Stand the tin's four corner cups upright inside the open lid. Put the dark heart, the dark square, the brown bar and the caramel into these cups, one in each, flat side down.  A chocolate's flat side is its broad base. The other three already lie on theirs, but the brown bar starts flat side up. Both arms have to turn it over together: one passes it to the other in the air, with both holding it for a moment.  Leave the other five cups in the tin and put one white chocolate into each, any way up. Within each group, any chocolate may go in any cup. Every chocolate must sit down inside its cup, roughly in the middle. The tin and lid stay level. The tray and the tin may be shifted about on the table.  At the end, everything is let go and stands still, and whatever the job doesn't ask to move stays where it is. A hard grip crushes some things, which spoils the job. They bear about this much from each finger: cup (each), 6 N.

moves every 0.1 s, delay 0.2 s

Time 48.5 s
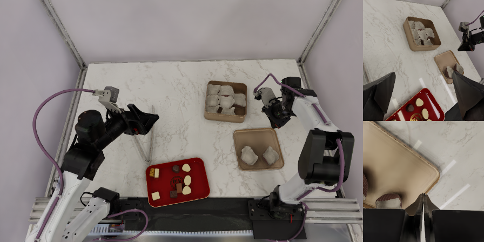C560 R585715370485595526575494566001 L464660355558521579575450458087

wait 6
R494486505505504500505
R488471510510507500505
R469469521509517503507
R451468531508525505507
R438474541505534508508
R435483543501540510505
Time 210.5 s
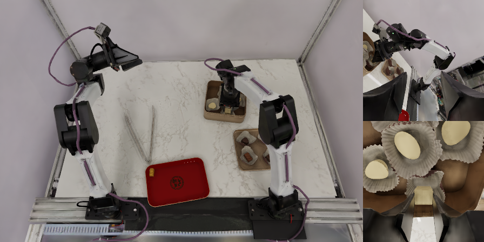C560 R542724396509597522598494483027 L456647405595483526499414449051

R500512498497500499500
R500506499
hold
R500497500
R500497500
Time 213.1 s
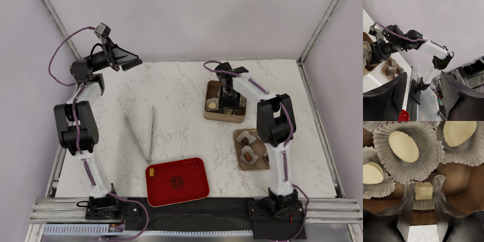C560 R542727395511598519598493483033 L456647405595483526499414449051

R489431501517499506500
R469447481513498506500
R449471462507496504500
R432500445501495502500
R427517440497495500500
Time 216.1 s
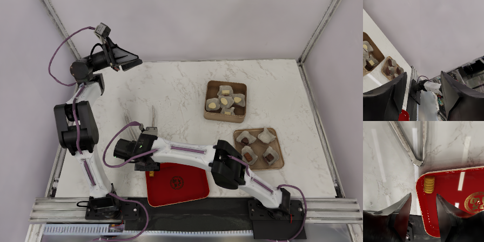C560 R459723330493594534600506502038 L456647405595483526499414449051

R500496501
R500496500
R500496500
R500497500
R500497500
R500497500
R500497500
R500497500
R501505501499499499494
R502512502499498498494
R503514501499498497492
R504518501499498496500
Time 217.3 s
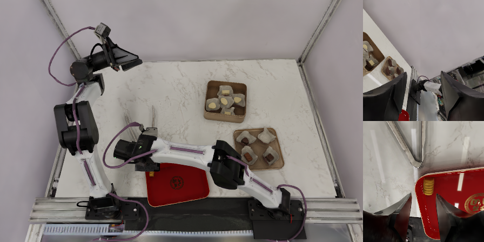C560 R459723330493593535600506502033 L456647405595483526499414449051

R506522501498498494500
R507525500498498494500
R507525500498498493500
R507524500498498494500
R507524500498498494500
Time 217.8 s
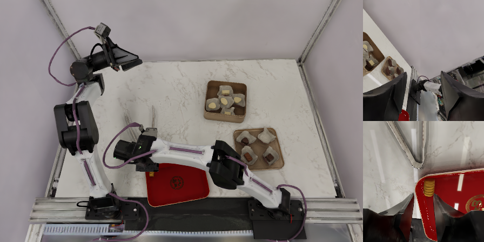C560 R459724330494594535600506502029 L456647405595483526499414449051

R507525500498498493500
R508526500498499493500
R508525500498499493500
R506519500498499495500
R505514501498499496500
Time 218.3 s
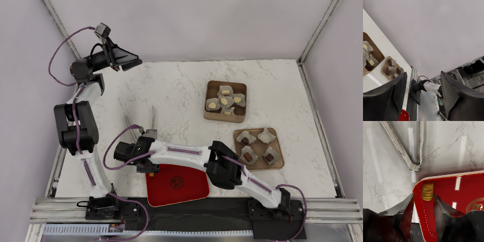C560 R459728330497594534600503502029 L456647405595483526499414449051

R504513501499499497500
R504513501499499497500
R504513501499499497500
R505513501499499496500
R505512500499499496500
R504508500499499497500
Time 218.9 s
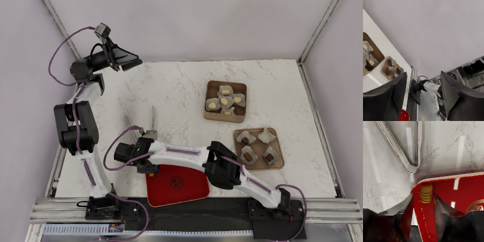C560 R459730330498594534600501503029 L456647405595483526499414449051

R502502500
R500498500
R500497500
R500497500
R500497500
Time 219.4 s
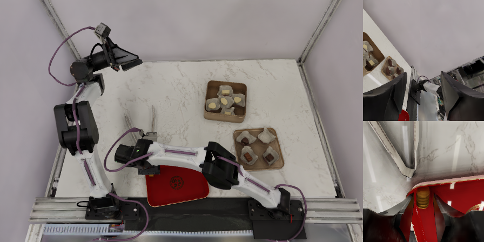C560 R460733329500594533600499504029 L456647405595483526499414449051

R500498500
R500498500
R500498500
R500497500
R500497500
R500497500500500501494
R499497500500500501494
R499497500500500501488
R498495500500500502488
R498495500500500502488
R498495500500500501490
R499495500500500501494
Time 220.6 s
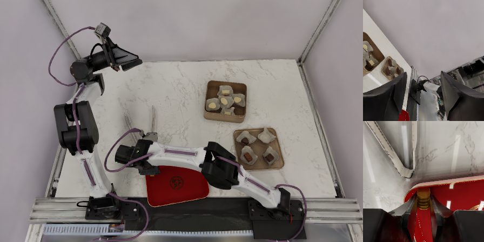C560 R460733329500594533600498504018 L456647405595483526499414449051

R499495500500500501494
R499496500500500501494
R499496500500500501504
R499497500
hold
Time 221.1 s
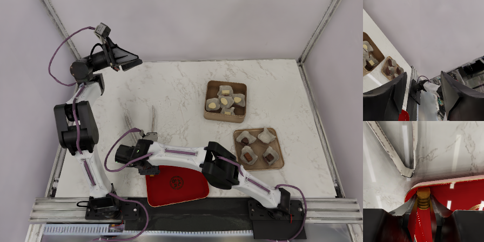C560 R460732329499595533600499504018 L456647405595483526499414449051

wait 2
R497483501501500504500
R495467502502500507500
R505449507504498511500
R516437511505497512500
R544452518505493507500
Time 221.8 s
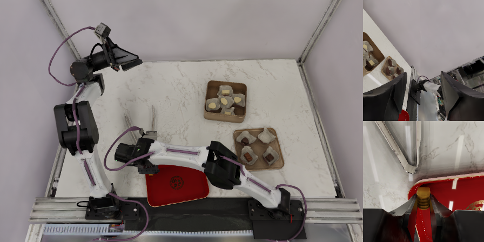C560 R459726330494594534600505504018 L456647405595483526499414449051

R560471524505490502500
R572495526505488497500
R572505527505486495500
R566508526505484496500
R563506525505483496500
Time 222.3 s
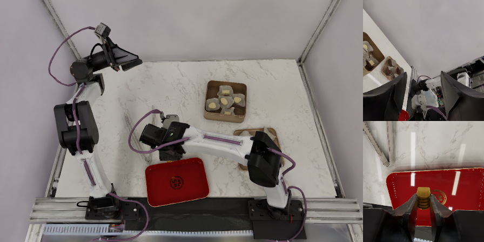C560 R486710337489592538599507511018 L456647405595483526499414449051

R560506525506483497500
R558508524505483496500
R557511523505483496500
R557512523504483495500
R558513522504483495500
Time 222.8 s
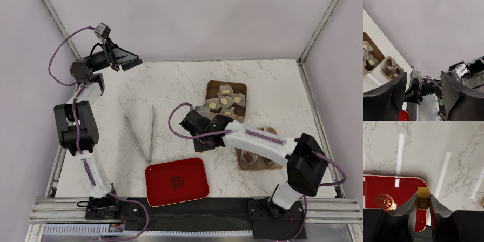C560 R515710347488591540597502525018 L456647405595483526499414449051

R559512523504482495500
R558512523504482495500
R558512523504481495500
R558512523504480495500
R558512523504480495500
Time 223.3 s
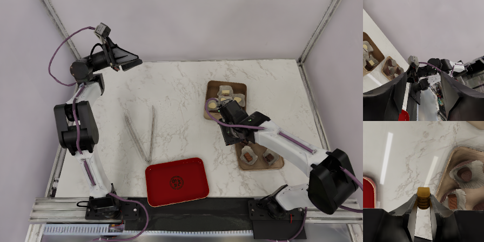C560 R543711355488590543593495536018 L456647405595483526499414449051

R558512523504479495500
R557512524504479495500
R551512522503479496500
R545512521503480496500
R531513518502481497500
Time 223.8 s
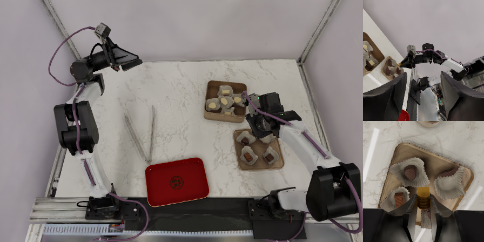C560 R571713363489588546588487546018 L456647405595483526499414449051

R522512517501484499500
R508508515501487500500
R500505514502490501500
R495504512502493502500
R494505510501495503500
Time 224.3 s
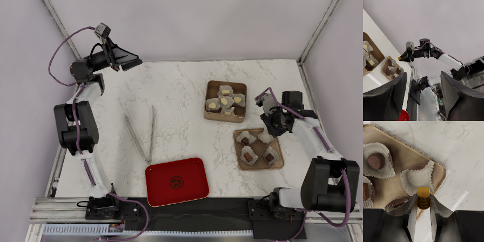C560 R582714365487589544581483557018 L456647405595483526499414449051

R494505510501497503500
R495506509500497503500
R496505508
R497503506
R498500504
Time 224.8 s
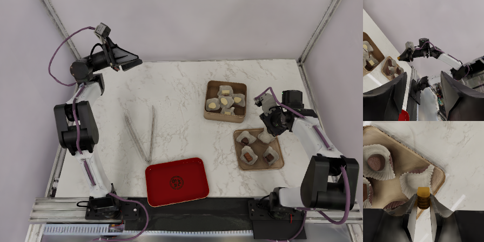C560 R581716367484588544578485560018 L456647405595483526499414449051

R499499502
hold
hold
hold
hold
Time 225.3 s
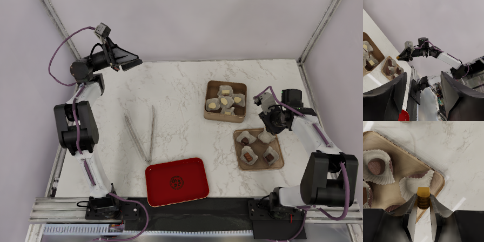C560 R581716368482588545578485561018 L456647405595483526499414449051

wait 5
R500511497496501500500
R500521496492501500500
R500520496492501500500
R501520496492501500500
R501516497494501500500
R501511498495501500500
R501512498495501500500
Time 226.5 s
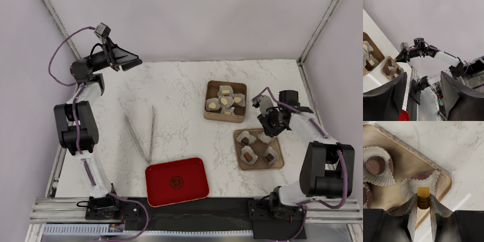C560 R581722367481591536578491562018 L456647405595483526499414449051

R501510499496501500500
R501510499496501500500
R501508499497501500500
R501507500497501500500
R501506501
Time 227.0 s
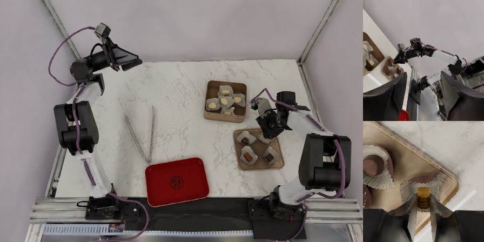C560 R580727366481593530578496562018 L456647405595483526499414449051

R501507501497501500500
R501509500496501500500
R501507499497501500500
R501504499
R501501498
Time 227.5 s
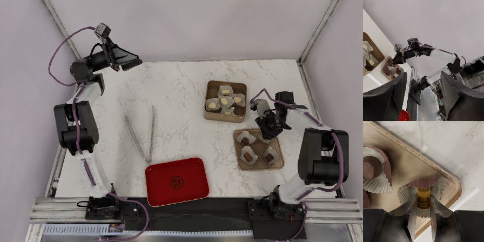C560 R580730366480594526578499562018 L456647405595483526499414449051

hold
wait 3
R500500499499500500514
hold
R500500499500500500496
R500500499500500500489
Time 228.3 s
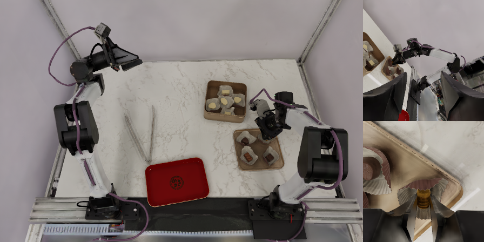C560 R580730366480595526578499562030 L456647405595483526499414449051

R500500499500500500492
hold
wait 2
R500500499499500500505
R500500499500500499505
hold
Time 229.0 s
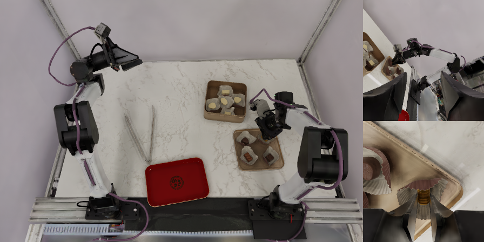C560 R580730366480595526578499562019 L456647405595483526499414449051

hold
hold
hold
R501486500505501499500
R501473502510501499500
R501449504520500498506
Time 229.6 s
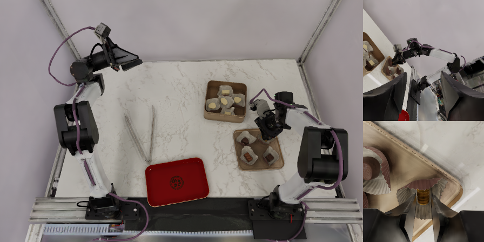C560 R581729366481594528578497562022 L456647405595483526499414449051

R501432504526500497506
R501429501528500497519
R501433499526500497515
R500453497518500498518
R500469498512500499508
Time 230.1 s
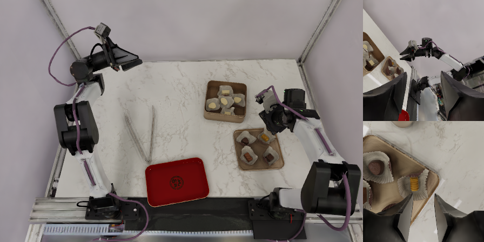C560 R581705368484580557578475557042 L456647405595483526499414449051

R500487499506500499506
R500496500
hold
hold
R500502501
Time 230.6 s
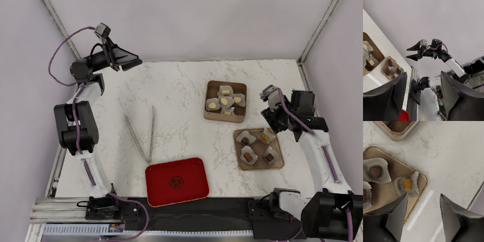C560 R581697368485574566578468554049 L456647405595483526499414449051

R500501501
hold
R500499503
R500499503
R500499503
R500498502
R500499502
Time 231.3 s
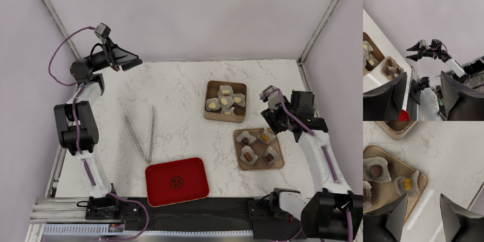C560 R581697368486574565578468554049 L456647405595483526499414449051

hold
hold
hold
hold
hold
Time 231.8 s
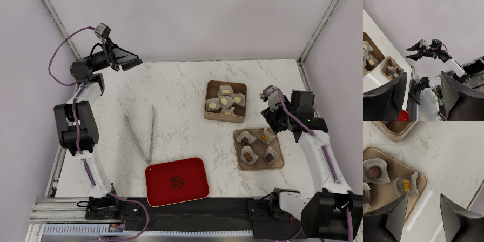C560 R581697368486574566578467553049 L456647405595483526499414449051

hold
hold
hold
hold
hold
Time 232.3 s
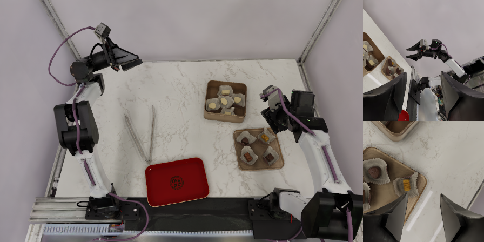C560 R581697368486574566578467553049 L456647405595483526499414449051

hold
hold
hold
hold
hold
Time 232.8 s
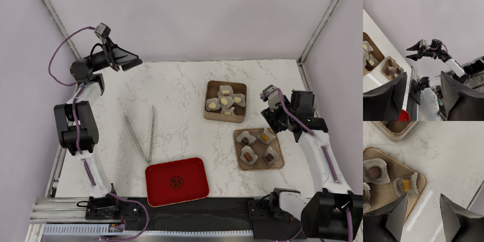C560 R581697368486574566578467553049 L456647405595483526499414449051

done
